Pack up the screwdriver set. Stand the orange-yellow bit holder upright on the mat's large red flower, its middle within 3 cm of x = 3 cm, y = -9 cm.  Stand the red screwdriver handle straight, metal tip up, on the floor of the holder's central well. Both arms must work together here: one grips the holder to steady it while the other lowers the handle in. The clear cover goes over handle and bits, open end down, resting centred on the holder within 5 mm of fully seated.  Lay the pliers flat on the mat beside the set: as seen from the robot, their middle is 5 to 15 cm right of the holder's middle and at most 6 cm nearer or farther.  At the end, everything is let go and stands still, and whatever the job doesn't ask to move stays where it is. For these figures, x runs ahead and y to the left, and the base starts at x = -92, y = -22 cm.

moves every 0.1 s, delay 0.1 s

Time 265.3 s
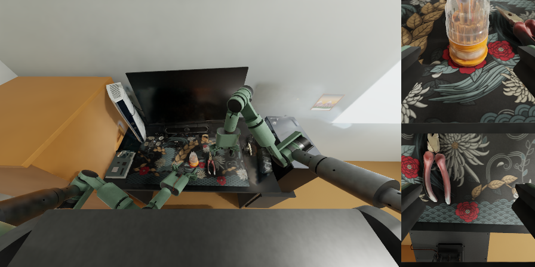C549 R527651341500600501600500499073e581615317 L481670336538551578590500456073e378627303 E500549

hold
hold
hold
hold
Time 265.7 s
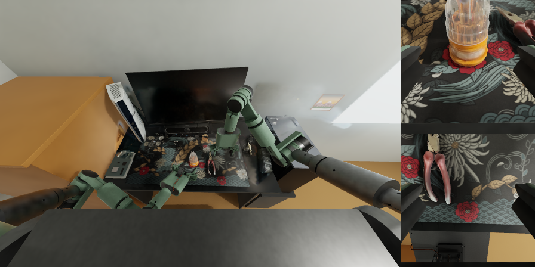C549 R527651341500600501600500499073e581615317 L481670336538551578590500456073e378627303 E500549

hold
hold
hold
hold
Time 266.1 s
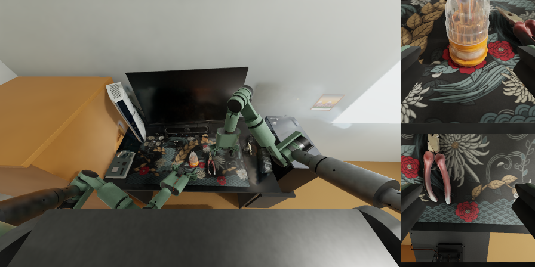C549 R526651341500600501600500499073e581615317 L481670336538551578590500456073e378627303 E500549

hold
hold
hold
hold
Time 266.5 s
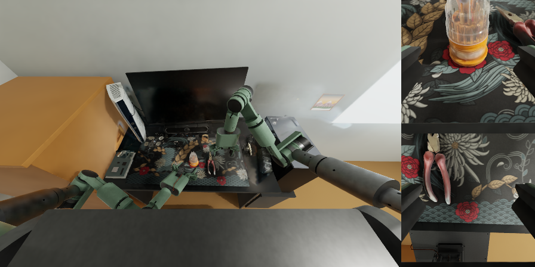C549 R526651341500600501600500499073e581615317 L481670336538551578590500456073e378627303 E500549

done
